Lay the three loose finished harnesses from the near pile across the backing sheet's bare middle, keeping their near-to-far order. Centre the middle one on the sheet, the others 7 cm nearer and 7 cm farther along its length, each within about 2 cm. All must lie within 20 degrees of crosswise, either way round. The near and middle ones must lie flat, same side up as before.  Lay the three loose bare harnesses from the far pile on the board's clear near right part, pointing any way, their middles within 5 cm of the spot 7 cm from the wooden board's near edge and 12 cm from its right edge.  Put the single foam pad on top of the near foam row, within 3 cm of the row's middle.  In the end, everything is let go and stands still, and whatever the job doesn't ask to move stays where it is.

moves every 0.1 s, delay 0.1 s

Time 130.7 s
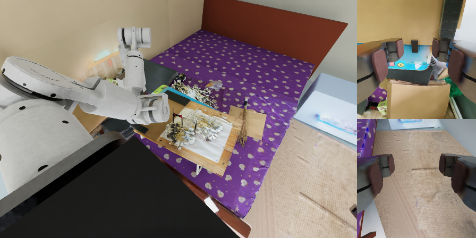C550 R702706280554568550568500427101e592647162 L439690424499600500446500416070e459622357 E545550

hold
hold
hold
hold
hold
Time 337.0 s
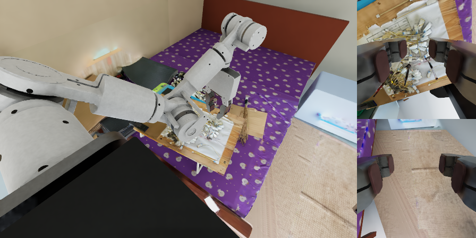C550 R705698279554568550568500427101e596644162 L550667397505600504561500421055e496600344 E545550

L498546497500493501500e477526505
L498532500
L498517501
L499505499
hold
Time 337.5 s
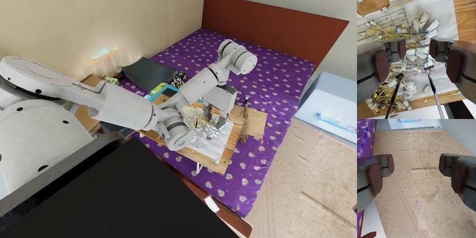C550 R705698279554568550568500427101e596644162 L551684396505600504568500427058e490610343 E545550

hold
hold
hold
hold
hold
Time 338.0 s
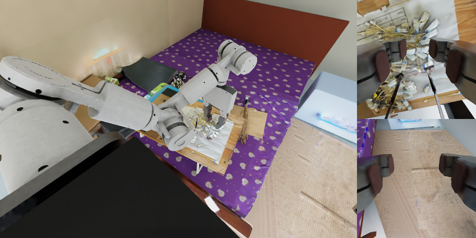C550 R705698279554568550568500427101e596644162 L551684396505600504568500427057e490610343 E545550

hold
hold
hold
hold
hold
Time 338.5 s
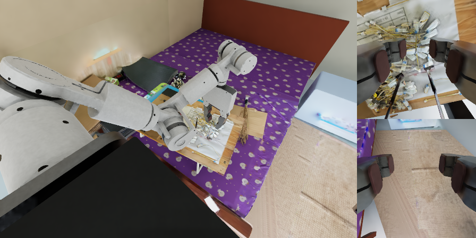C550 R705698279554568550568500427101e596644162 L551684396505600504568500427058e490610343 E545550

hold
hold
hold
hold
hold
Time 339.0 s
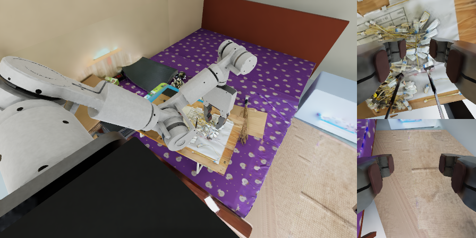C550 R705698279554568550568500427101e596644162 L551684396505600504568500427059e490610343 E545550

hold
hold
hold
hold
hold
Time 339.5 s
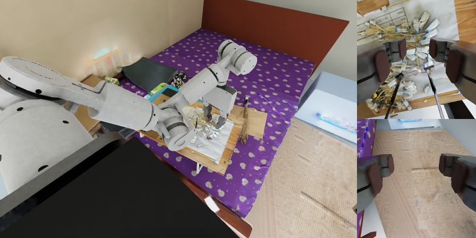C550 R705698279554568550568500427101e596644162 L551684396505600504568500427058e490610343 E545550

hold
hold
hold
hold
hold
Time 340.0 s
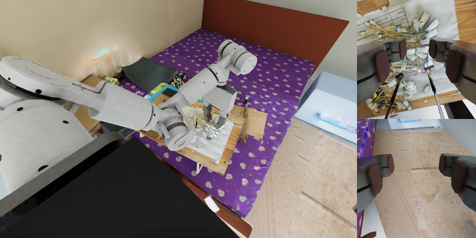C550 R705698279554568550568500427101e596644162 L551684396505600504568500427058e490610343 E545550

hold
hold
hold
hold
hold
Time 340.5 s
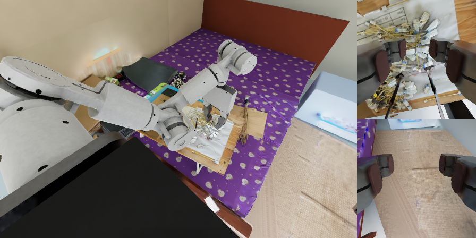C550 R705698279554568550568500427101e596644162 L551684396505600504568500427059e490610343 E545550

hold
hold
hold
hold
hold
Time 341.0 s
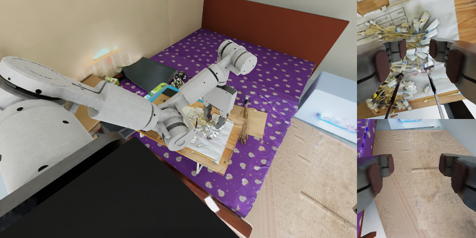C550 R705698279554568550568500427101e596644162 L551684396505600504568500427058e490610343 E545550

hold
hold
hold
hold
hold
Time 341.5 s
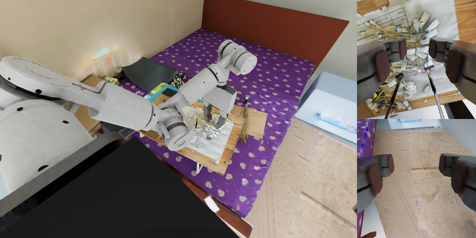C550 R705698279554568550568500427101e596644162 L551684396505600504568500427058e490610343 E545550

hold
hold
hold
hold
hold
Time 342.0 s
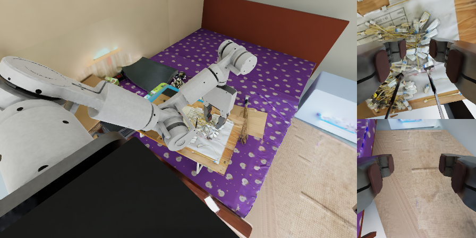C550 R705698279554568550568500427101e596644162 L551684396505600504568500427059e490610343 E545550

hold
hold
hold
hold
hold
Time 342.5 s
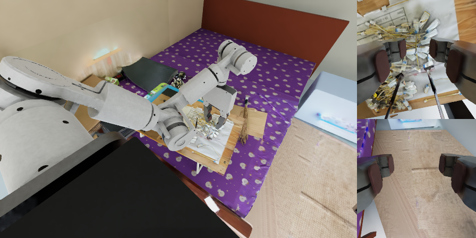C550 R705698279554568550568500427101e596644162 L551684396505600504568500427058e490610343 E545550

hold
hold
hold
hold
hold
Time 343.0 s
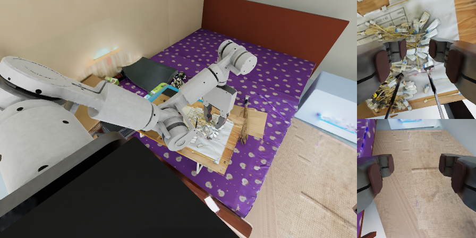C550 R705698279554568550568500427101e596644162 L551684396505600504568500427057e490610343 E545550

hold
hold
hold
hold
hold
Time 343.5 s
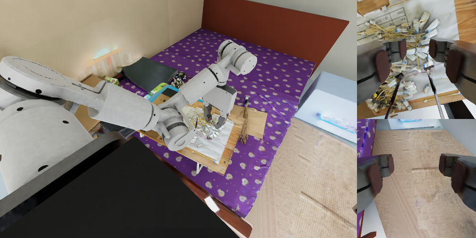C550 R705698279553568550568500427101e596644162 L551684396505600504568500427058e490610343 E545550

hold
hold
hold
hold
hold
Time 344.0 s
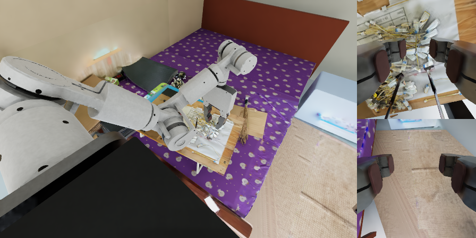C550 R705698279553568550568500427101e596644162 L551684396505600504568500427059e490610343 E545550

L499504501500500500472
L498507502500499499474
L498509502500499500496
L499510502500500500494e489504512
L499511502e486504514
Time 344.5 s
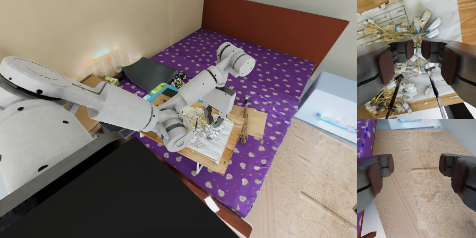C550 R705698279554568550568500427101e596644162 L551687396505600504569499427024e489611343 E545550

L498510503
L500505500
hold
hold
hold
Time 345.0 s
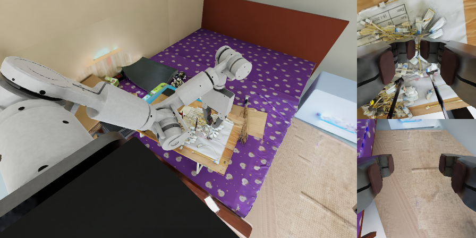C550 R705698279553568550568500427101e596644162 L550690397505600504569500427022e485613346 E545550

hold
hold
hold
hold
hold
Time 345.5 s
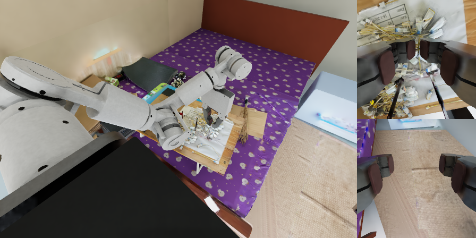C550 R705698279553568550568500427101e596644162 L550690397505600504569500427022e485613346 E545550

hold
hold
hold
hold
hold
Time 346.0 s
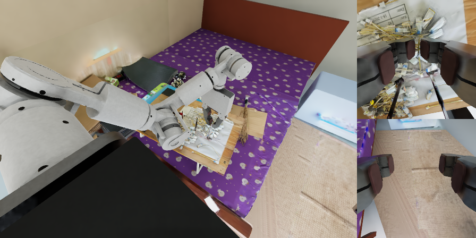C550 R705698279553568550568500427101e596644162 L550690397505600504569500427023e485613346 E545550

hold
hold
hold
hold
hold
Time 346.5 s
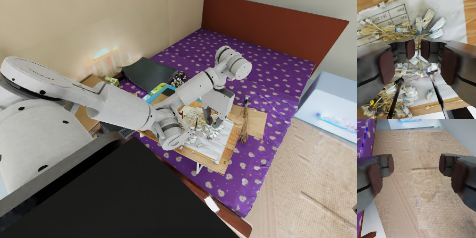C550 R705698279553568550568500427101e596644162 L550690397505600504569500427023e485613346 E545550

hold
hold
hold
hold
hold
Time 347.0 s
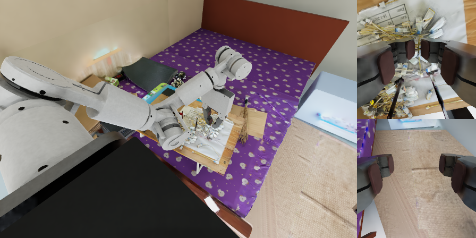C550 R705698279553568550568500427101e596644162 L550690397505600504569500427023e485613346 E545550

hold
hold
hold
hold
hold
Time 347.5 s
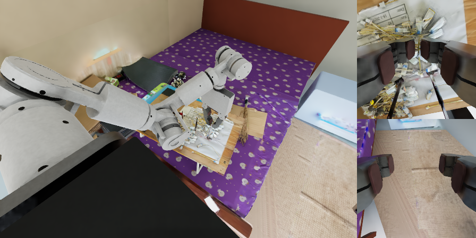C550 R705698279553568550568500427101e596644162 L550690397505600504569500427022e485613346 E545550

hold
hold
hold
hold
hold
